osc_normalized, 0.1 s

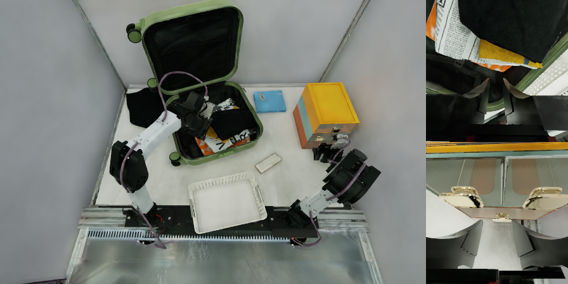R 321 -483 43, 93 9 -34, 9 -100 -3, 59. L 328 83 148, 29 -32 -90, -56 -82 11, 26. Camera -161 2 956, 49 3 -87, 1 -100 -3

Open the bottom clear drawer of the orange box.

[0.011, 0.004, -0.002, 0.000, 0.000, 0.000, -0.42, 0.014, 0.022, -0.018, 0.011, -0.007, 0.110, 0.13]
